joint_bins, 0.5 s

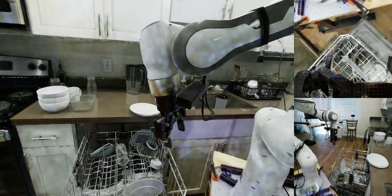R joints 4 -26 19 -140 7 97 30, 300 140 140, -27 -12 -95, 18 97 -18, 85. Camera 224 544 419, 40 -85 -34, -89 -44 6

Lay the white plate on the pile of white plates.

129 139 122 112 126 166 88 120
